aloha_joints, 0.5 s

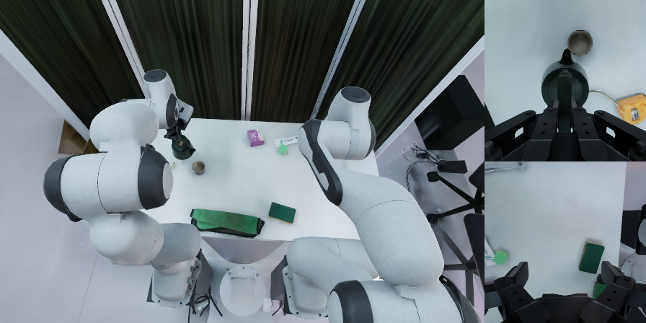R joints 1 -40 0 -153 -1 113 46, 329 -247 312, -2 -1 -100, -100 -1 2, 85. L joints 8 -7 -2 -142 -2 136 67, 462 299 206, 1 -2 -100, -97 24 -2, 10. Camera -149 6 1141, 48 2 -88, 7 -100 2
[0.148, -0.121, -0.034, -2.479, -0.035, 2.369, 1.168, 0.12, 0.019, -0.698, 0.002, -2.678, -0.012, 1.965, 0.799, 1.00]

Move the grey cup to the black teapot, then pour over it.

[0.189, 0.064, 0.012, -2.344, -0.003, 2.407, 1.265, 0.00, 0.019, -0.698, 0.002, -2.678, -0.012, 1.965, 0.799, 1.00]
